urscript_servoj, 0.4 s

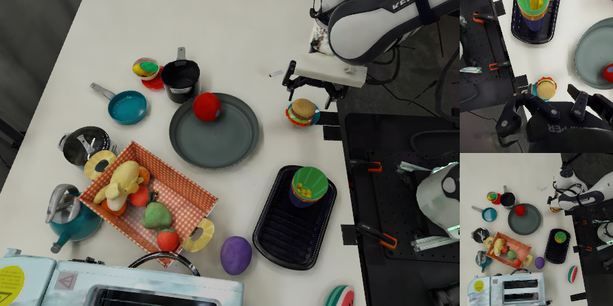R joints -35 -6 2 -151 16 141 56, 357 -201 123, 5 18 -98, 98 -21 1, 88. Camera 527 268 731, 3 -46 -89, -100 -6 0
servoj([-0.6064, -0.1003, 0.0262, -2.6324, 0.2880, 2.4661, 0.9763])
rq_move(0)

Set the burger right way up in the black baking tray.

servoj([-0.6245, -0.1022, 0.0426, -2.6526, 0.1117, 2.5429, 1.0949])
